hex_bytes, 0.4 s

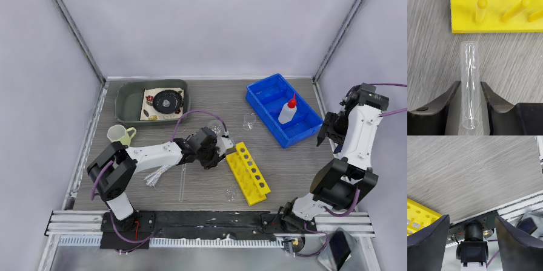R 423 744 394, 7 99 14, 88 0 -48, 54. L 24 896 406, 58 78 23, 37 0 -93, 20. Camera 951, -2 86 51, 100 2 0

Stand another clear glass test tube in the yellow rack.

8008008008008008005EA8057FF801800800800FFF
